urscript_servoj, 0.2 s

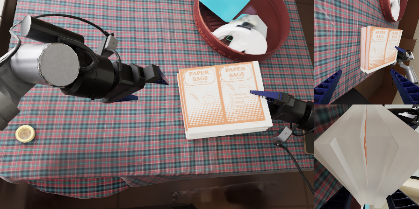R joints -18 -38 5 -45 -126 80 54, 368 -228 75, 35 90 -24, 1 26 97, 57. L joints -32 60 -38 -99 106 52 64, 361 93 141, 13 -76 -64, 11 -63 77, 103. Camera 150 200 711, 28 -20 -94, -6 -98 19
servoj([-0.3061, -0.6595, 0.0958, -0.7883, -2.2068, 1.3953, 0.9405]) # right
rq_move(115) # right
servoj([-0.5632, 1.0544, -0.6551, -1.7274, 1.8447, 0.8989, 1.1110]) # left
rq_move(0) # left

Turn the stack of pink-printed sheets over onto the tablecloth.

servoj([-0.2773, -0.6786, 0.1060, -0.8685, -2.1843, 1.3457, 0.9717]) # right
rq_move(199) # right
